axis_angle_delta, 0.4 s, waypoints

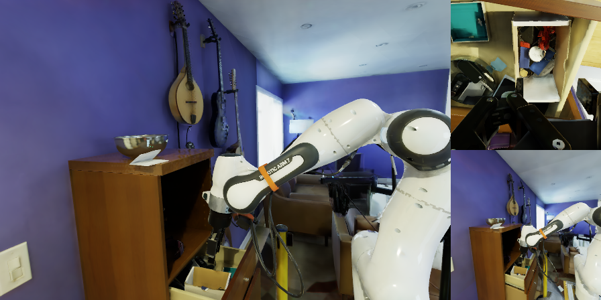R 465 -2 279, 20 4 -98, -21 98 0, 60. Camera 117 612 715, 42 -90 -12, -91 -42 -4

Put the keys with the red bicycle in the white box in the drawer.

position: 0.2 0.0 0.0; rotation: -0.16 0.97 -0.18 0.2
